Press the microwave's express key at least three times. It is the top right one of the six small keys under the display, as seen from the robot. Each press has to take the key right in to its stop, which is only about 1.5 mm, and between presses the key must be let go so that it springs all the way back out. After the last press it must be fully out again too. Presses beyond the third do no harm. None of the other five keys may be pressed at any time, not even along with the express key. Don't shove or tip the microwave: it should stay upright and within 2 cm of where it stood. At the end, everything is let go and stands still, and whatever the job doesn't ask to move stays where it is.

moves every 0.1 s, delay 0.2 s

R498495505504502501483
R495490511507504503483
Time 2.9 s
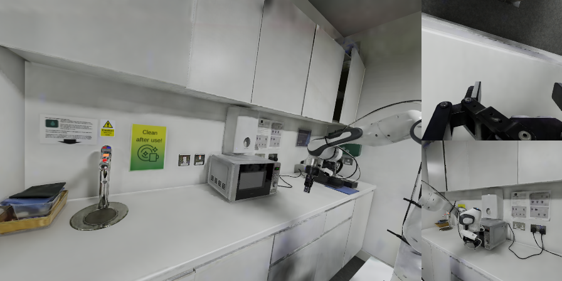C505 R660581474480597483435474428088e699478375

R491483518513507505469
R487476522517510507478
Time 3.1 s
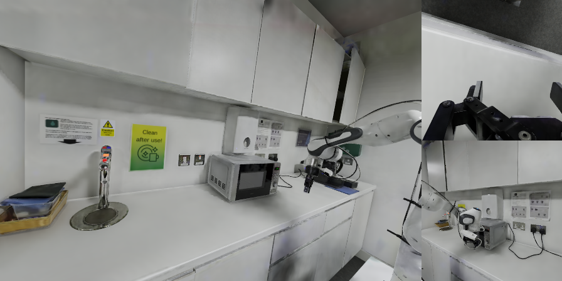C505 R660580475480597484435475428080e700478375

R484471522519512508468
R484468521520513509478
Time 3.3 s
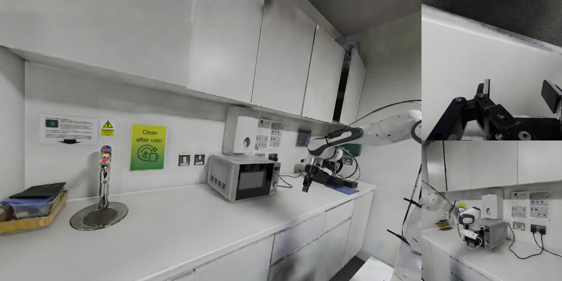C505 R659579479479597491433479428063e700478374

R484468521520513510469
R485469521520513510478
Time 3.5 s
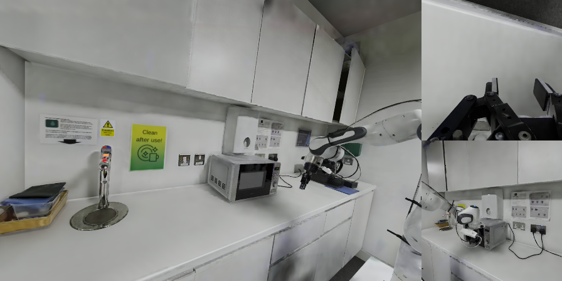C505 R657575484475597502430484430045e701478371

R486470521520513510469
R486471521520513510478
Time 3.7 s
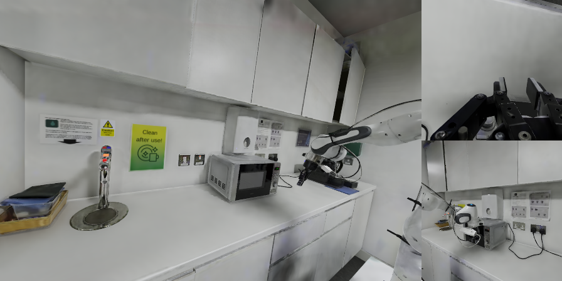C505 R654570488472595514427488433027e703478368

R487471522520513509486
R487471522520513509500
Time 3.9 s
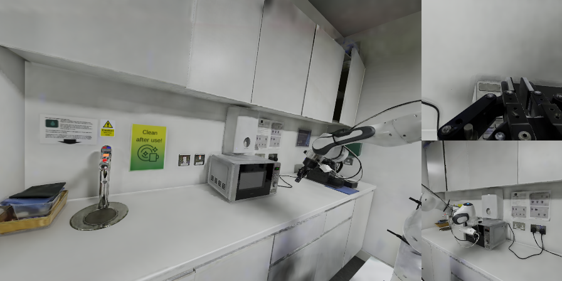C505 R652566492469592525423492436009e704478366

R488471522520512509500
R488471522520512509500
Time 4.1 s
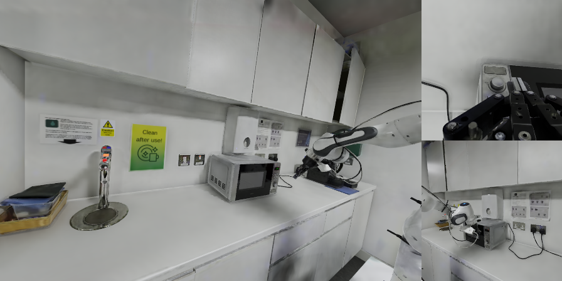C505 R650562497468587537420495441000e705478364

R491476518517511508500
R493480515514509507500
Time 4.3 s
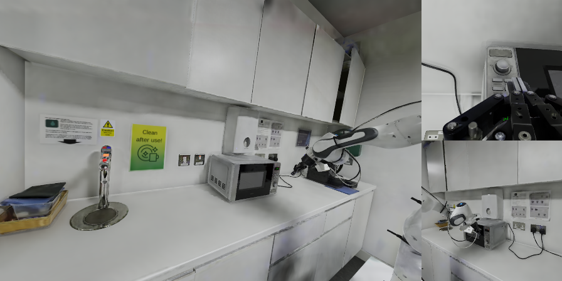C505 R648557501467581548417498445000e705478363

R497488508508506505500
R500494505504504503500
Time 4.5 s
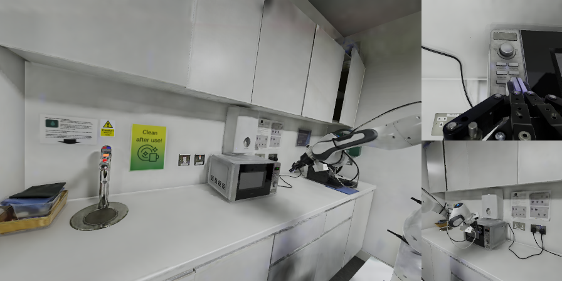C505 R646554504466575557414500449000e704478363

R501498502502502502500
R502499502
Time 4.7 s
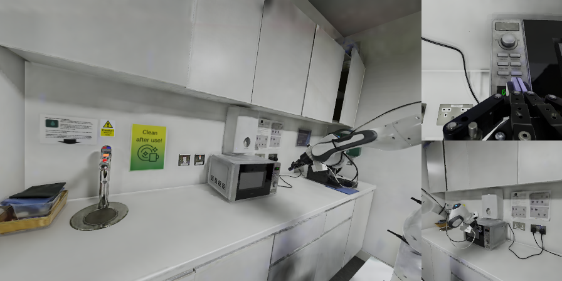C505 R645552505466572561413500451000e704478363

hold
hold
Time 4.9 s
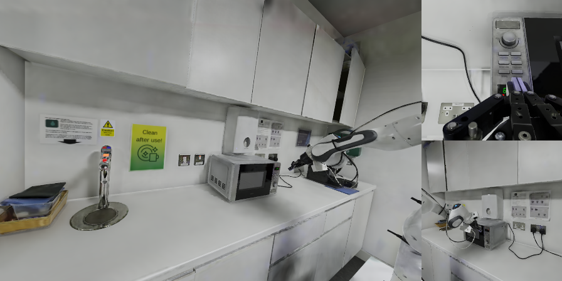C505 R645552505466571562412500452000e704478363

hold
hold
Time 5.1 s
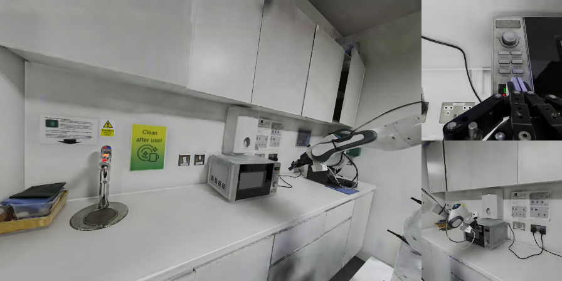C505 R646551505466571562412500452000e704478363

hold
hold
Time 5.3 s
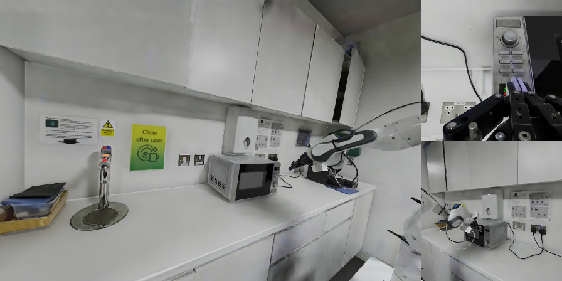C505 R646551505466571562412499453000e704478363

hold
R495510509
